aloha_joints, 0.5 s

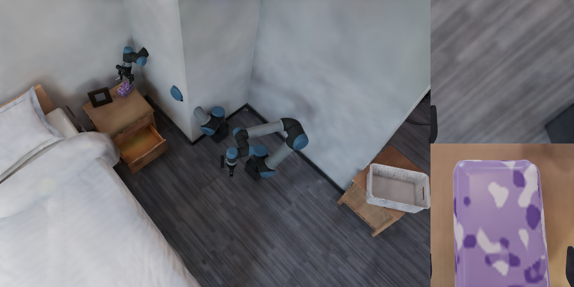R joints -252 -51 32 -72 -65 -87, 459 -880 556, 41 12 -91, 26 -96 -1, 85. L joints -204 -117 116 -88 -90 18, 322 251 457, -1 0 -100, -67 -74 1, 85. Camera 1203 1055 2947, -33 -37 -87, -75 66 0
[-3.568, -2.048, 2.031, -1.541, -1.573, 0.309, 1.00, -4.392, -0.890, 0.558, -1.256, -1.136, -1.511, 1.00]

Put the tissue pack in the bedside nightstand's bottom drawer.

[-3.568, -2.048, 2.031, -1.541, -1.573, 0.309, 1.00, -4.377, -0.894, 0.635, -1.320, -1.131, -1.552, 1.00]
